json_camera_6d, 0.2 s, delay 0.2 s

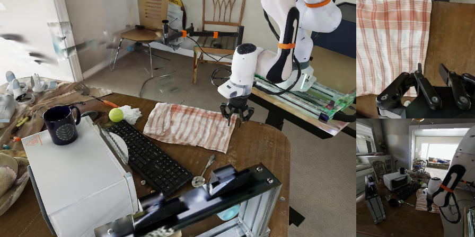R 241 24 1182, 0 79 61, 96 18 -23, 42. Camera 791, 1 -80 -60
{"arm": {"position": [0.241, 0.024, 1.182], "rotation": [0.287, -0.587, 0.757, 0.958, 0.176, -0.226], "gripper": 0.042}}

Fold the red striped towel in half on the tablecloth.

{"arm": {"position": [0.233, 0.037, 1.187], "rotation": [0.279, -0.574, 0.770, 0.960, 0.175, -0.218], "gripper": 0.042}}
